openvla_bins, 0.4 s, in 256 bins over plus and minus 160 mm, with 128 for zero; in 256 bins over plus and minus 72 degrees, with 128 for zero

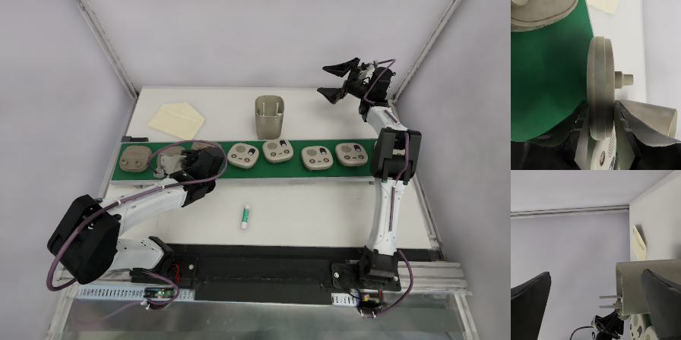R 249 -328 934, -76 -55 35, 1 53 85, 88. L -171 -54 862, -36 -48 80, 18 -87 -45, 25. Camera 844, -1 -50 -87

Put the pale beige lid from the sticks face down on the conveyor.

128 128 128 128 128 128 255 127 139 133 129 129 128 128
